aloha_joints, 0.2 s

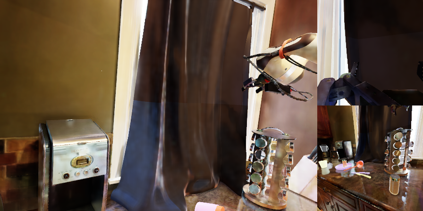R joints -26 11 -6 -90 34 155 -36, 697 -410 536, 81 -24 -54, 32 95 5, 88. Camera 55 584 517, 84 -53 -10, -52 -85 9
[-0.455, 0.198, -0.106, -1.575, 0.595, 2.710, -0.631, 1.00]

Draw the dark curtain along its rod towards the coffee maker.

[-0.500, 0.318, -0.116, -1.418, 0.639, 2.754, -0.691, 1.00]
